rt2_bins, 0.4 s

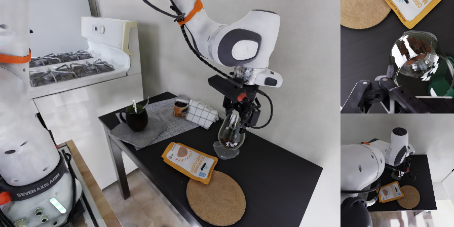R 558 -209 156, -2 0 -100, 37 93 -1, 77. Camera 71 -422 511, 55 64 -54, 76 -65 1

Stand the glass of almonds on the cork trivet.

0 86 103 129 127 128 128 151
